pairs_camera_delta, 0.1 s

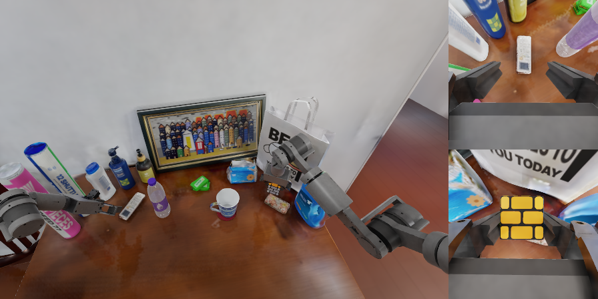R 223 159 942, 17 39 91, 92 27 -29, 52. L -445 223 841, 19 29 94, 94 22 -26, 73. Base. Camera 860, -1 -73 -69

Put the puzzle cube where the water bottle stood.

R: position x=-29 y=+20 z=-21 rotation rx=-0.3 ry=-11.0 rz=-10.8 grip=-41 | L: rotation rx=+0.1 ry=+0.0 rz=+0.0 grip=+2 | base forward=+0 left=+0 turn_left=+0.0
